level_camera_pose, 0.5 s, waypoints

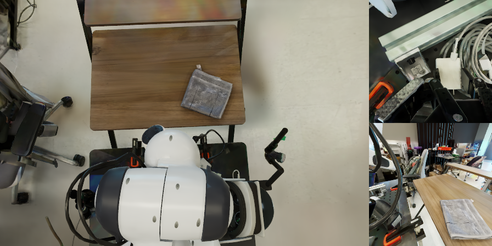R 9 1209 89, 32 89 -32, -72 1 -70, 37. Camera 1297, -1 97 25, 100 1 0
R502802272532589468428501430037

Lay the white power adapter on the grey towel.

R501793281530589465424500435000
